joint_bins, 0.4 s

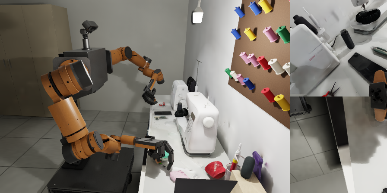R joints 112 -80 10 57 -57 -104 -73, 467 -416 22, 18 -25 -95, -57 76 -31, 70, tips -96 -74 149, -117 -142 154, -94 -162 152, -38 -90 42, -19 -109 34. L joints -106 -37 -66 97 -120 -67 -45, 392 262 125, 67 3 -74, 5 -100 0, 44, tips -97 76 147, -100 121 152, -75 138 149, -37 91 42, -19 109 34. Camera 456 -1215 715, -10 93 -34, 99 10 0

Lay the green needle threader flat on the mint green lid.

126 118 135 121 135 111 126 119 126 128 128 128 128 128 128 128 128 128 128 128 128 128 128 128 128 128 128 128 128 128 73 128 128 128 128 128 128 128 128 128 128 128 128 128 128 128
